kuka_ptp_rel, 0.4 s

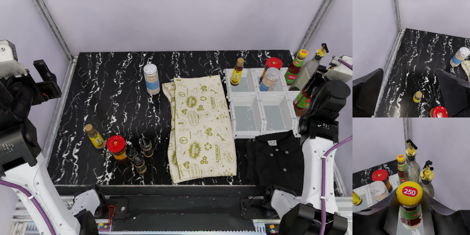R joints -19 57 51 3 5 1, 341 -438 328, 91 -41 -4, -42 -91 -2, 32. L joints 25 57 100 -55 13 3, 230 380 462, 96 21 -20, 22 -98 1, 86. Camera -177 6 953, 51 2 -86, 0 -100 -2

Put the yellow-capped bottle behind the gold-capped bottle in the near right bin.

R: PTP_REL {A1 -6.62, A2 2.76, A3 -3.52, A4 6.13, A5 -2.10, A6 -0.02}
R: GRIP(0.0)
